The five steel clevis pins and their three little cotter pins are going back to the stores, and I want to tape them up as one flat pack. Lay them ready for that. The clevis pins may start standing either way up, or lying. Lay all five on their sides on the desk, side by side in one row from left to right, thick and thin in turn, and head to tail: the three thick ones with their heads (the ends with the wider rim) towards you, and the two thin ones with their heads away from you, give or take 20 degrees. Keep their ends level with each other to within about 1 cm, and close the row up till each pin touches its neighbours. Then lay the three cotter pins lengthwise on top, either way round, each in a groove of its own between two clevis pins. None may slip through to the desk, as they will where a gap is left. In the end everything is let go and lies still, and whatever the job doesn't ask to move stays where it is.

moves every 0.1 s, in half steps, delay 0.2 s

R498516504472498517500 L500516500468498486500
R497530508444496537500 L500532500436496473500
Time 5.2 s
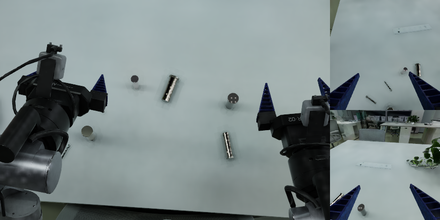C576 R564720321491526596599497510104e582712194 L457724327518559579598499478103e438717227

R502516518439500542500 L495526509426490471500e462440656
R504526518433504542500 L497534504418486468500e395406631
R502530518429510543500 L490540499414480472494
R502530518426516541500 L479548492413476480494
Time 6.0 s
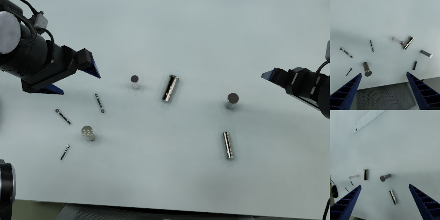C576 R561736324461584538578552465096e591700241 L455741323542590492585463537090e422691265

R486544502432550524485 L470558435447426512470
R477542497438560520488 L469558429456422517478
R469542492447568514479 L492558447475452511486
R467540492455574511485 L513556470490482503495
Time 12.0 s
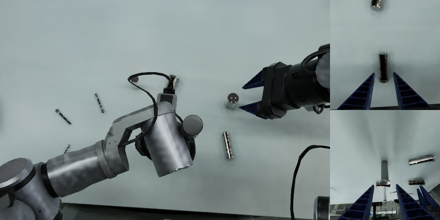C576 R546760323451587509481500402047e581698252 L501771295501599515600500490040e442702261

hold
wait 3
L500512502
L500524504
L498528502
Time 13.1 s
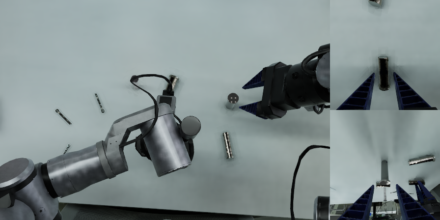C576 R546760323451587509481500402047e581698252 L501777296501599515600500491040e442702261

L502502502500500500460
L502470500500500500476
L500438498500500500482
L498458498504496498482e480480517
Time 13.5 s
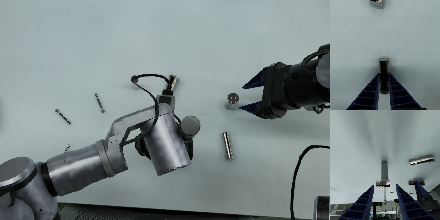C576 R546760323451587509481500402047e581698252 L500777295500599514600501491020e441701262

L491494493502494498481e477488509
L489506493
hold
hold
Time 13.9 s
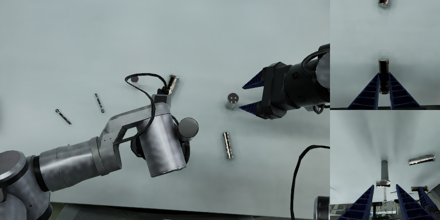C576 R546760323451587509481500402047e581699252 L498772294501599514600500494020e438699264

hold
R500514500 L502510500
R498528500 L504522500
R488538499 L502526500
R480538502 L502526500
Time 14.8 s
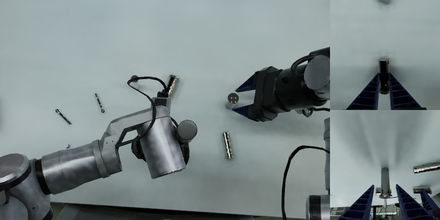C576 R542770324451587509481500402047e577699253 L499778294501599515600500494020e439701262

R494506501500500500460 L502490500500500500510e495490509
R496502498500500500460 L500480500e496486515
R491478491513486494469 L495446513503482496500
R481456480525472487481 L490422519505462489500
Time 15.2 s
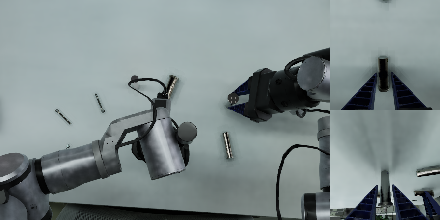C576 R540772324451587510481500402019e576700252 L499776294501599515600500494031e438700263

R468464472538456477481 L484440534506438481500
R459482465549444470481 L478472539505420475500
R452494455548438466490e521526443 L473488542503416471500
R454496455546438464490e523516453 L477490541502416469500
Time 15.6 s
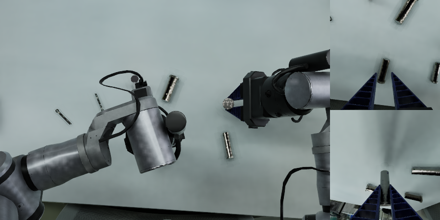C576 R535767318462590519513526404019e579705243 L495765300505598520592487538031e433700261

R454498455542436461490 L473492542500414470500
R452498453537436459490 L475492541498416468500
R452496455537436455490 L477490541498418466505
R452498453535438454490 L477490541496418466505
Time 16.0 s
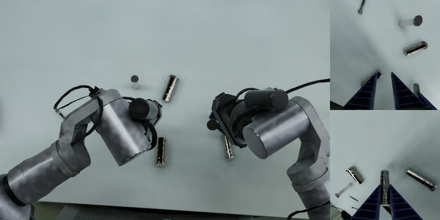C576 R527766309477591534563541434020e581709236 L490763309513596527546470584031e429705253

R450498452529438452490 L477492541493418463500
R452498455526438449490 L477492541493418461500
R460510467521452457490 L473494540491418461500
R466524472514464468490e470508504 L475492541489420459500
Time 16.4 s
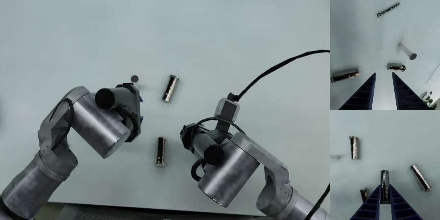C576 R519767300492588548595520478020e579709236 L485761318520592534479470593036e430710245

R486518486506482483490 L473494542487422457505
R495506495 L473494542487422457505
L488518538491448473500
L504542534494476487500e496494515
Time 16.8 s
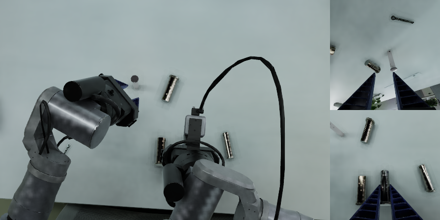C576 R514769297496585552599508494020e575710237 L480758327527588540424494565040e435714240

L506530517497492494500e484492514
L498510502
hold
hold
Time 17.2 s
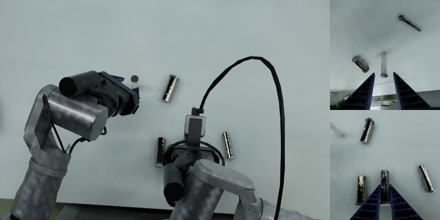C576 R514769297496585552599508494020e575710237 L480763332528587541418499557040e436714240

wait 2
R496512502
R494524503
R494526497
R495526491
R496524486
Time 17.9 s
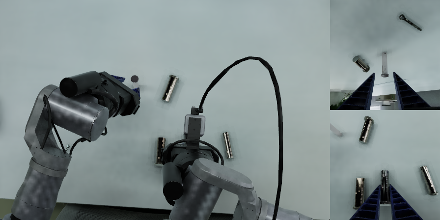C576 R514773298496585552600508494020e575710237 L481763332528587541418499557040e436714240

R496520482
R499522478
R499522476
R502516482
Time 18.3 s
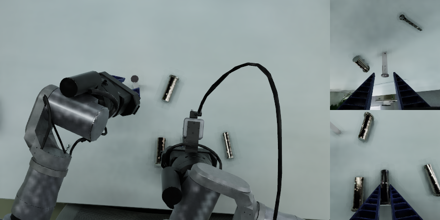C576 R513775297496584554599509494020e575711235 L481763332528587541418499557040e436714240

R502512486
R501510490
R501510490
R501508490
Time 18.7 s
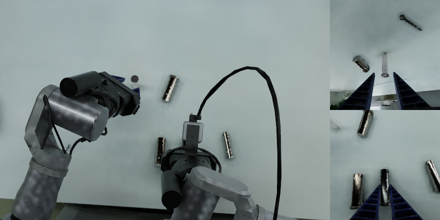C576 R513776296496584553599508494020e575712234 L481763332528587541418500557040e436714240

R501506492
R501504494
R500502496
hold
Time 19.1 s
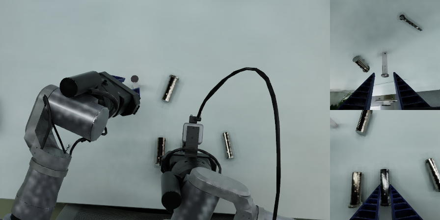C576 R513777294496585552599508494020e575712234 L481763332528587541418500557040e436714240

hold
hold
R500500500502500500514 L505514509
R500498500502500500512 L508528519
R500486502500500500509 L513534523
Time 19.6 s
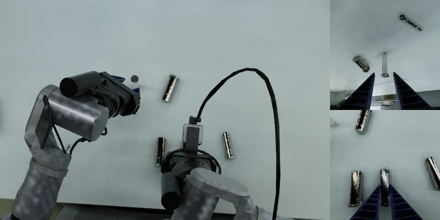C576 R513778294496585552600508494021e575712234 L481765332528587541418500557040e437714241

R501470506 L513534521e493488525
R511442511496522515500 L510526513e483488522
R523424509489544526500 L501518510
R530446515484566532500 L503508506500500500460
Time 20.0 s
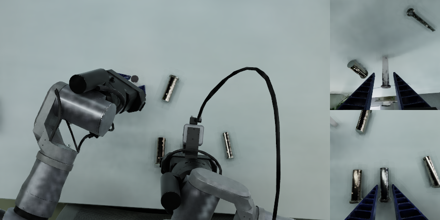C576 R515773293497587549599511487031e574712233 L483771336528587541418500557040e437713244

R530476513480580539500 L500500504500498498460
R536492512478586537500 L504474483488496499476e486488518
R538494512478586533500 L506450465476492499488e485482528
R536494512477588527500e483502506 L513456438458484503488
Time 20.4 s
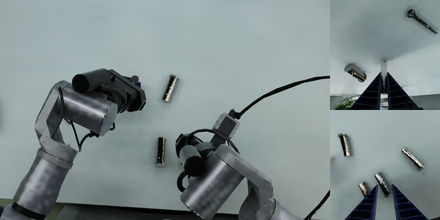C576 R521766295498593537571528435031e572713231 L484772333527589536416503555014e437711247

R537494510477588525500e488498516 L519478407440476503488
R536490516480588519500 L524488394434474506490
R536492512480590517500 L517492393433472512490
R534492512479590513500e476494521 L519496393433472516490e540468548
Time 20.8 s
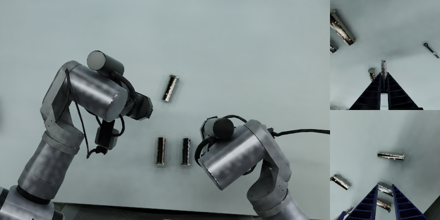C576 R529765296500598521509521403031e568714232 L486767315520598501408519536014e440707254

R536494514479592509500e538476550 L518498395434474518490e513454557
R536492516482590504500 L505514425452482516490
R544492515482592498500 L497526456471490514490
R540492513481592494500e552452560 L503516475485494506490
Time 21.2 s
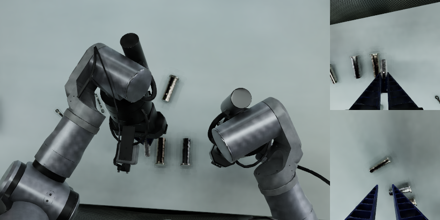C576 R535764297500600504443503418031e569710239 L490767294513591461402518509014e447701262

R540492515481588492500 L501502494e492486513
R534494516485574490500 Le480484515
R529494511487566490500 L495500507
R519496508493534493500 L501498506
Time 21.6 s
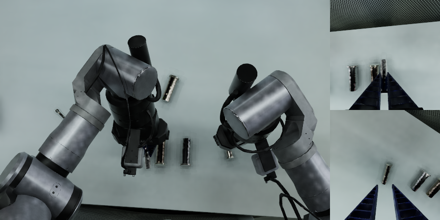C576 R542763298501599488404498471031e577703248 L490770290512588455401516505014e448699265

R509498507500506496500 L500498504
R500498504
R501498506
R501498506
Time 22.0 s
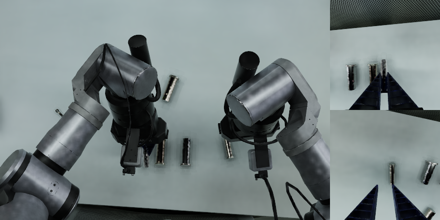C576 R544763299502599484401500485031e578700252 L490769290512589455401516506013e447698265

R500498504
R500498504
hold
hold
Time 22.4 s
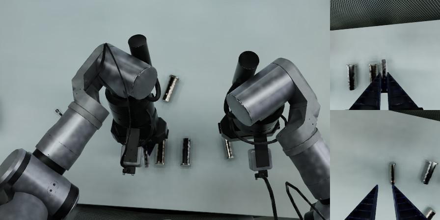C576 R544763299502599485401500485031e578700252 L490769291512589455401516506013e447698266

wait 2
L502512500
L506526497
L506528499
L505526505e506484515
L501522510e504478520
L492520515
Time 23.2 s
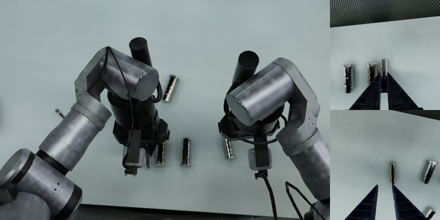C576 R544763299502599485401500485031e578700252 L492774291513588455402517505014e449697266

L493518513
L495518509
L495512505
L494506501
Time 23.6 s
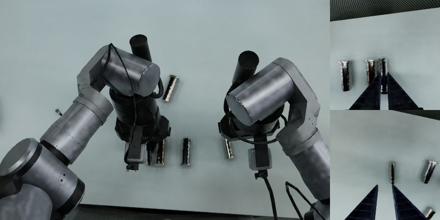C576 R544763299502599485401500485031e578699252 L492777294513589455402517506014e451694269

L496504498
L496504498
L496504498
L496504498
L496504498
L498504498
hold
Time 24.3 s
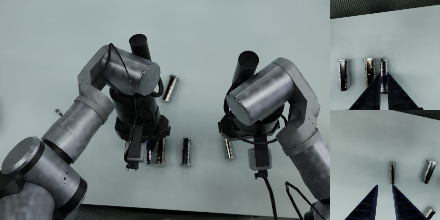C576 R544763299502599485401500485031e578699252 L491778294512589456401516506014e452694269

hold
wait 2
L500500498500500500514
L500500498500500500513
L500486500500500500509
